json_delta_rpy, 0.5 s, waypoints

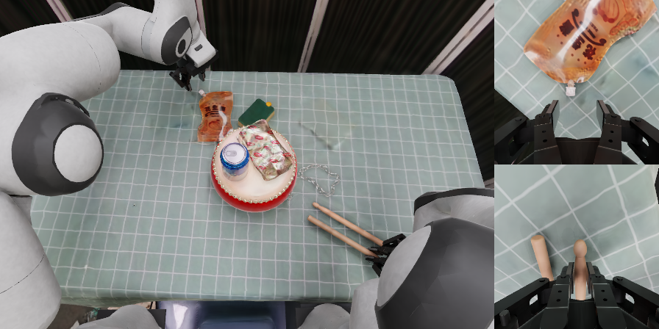R 189 -374 35, 20 34 -92, -84 54 1, 15. L 702 116 82, 0 0 -100, -70 71 0, 45. Camera 123 -38 854, 36 -1 -93, 0 -100 1

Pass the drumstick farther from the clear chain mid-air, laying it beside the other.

{"right": {"position": {"x": 4.8, "y": 1.7, "z": -6.5}, "rotation": {"roll": 0.9, "pitch": -1.6, "yaw": 0.1}, "grip": 0.00}, "left": {"position": {"x": 4.1, "y": -8.4, "z": 0.4}, "rotation": {"roll": -0.1, "pitch": 0.0, "yaw": -1.3}}}
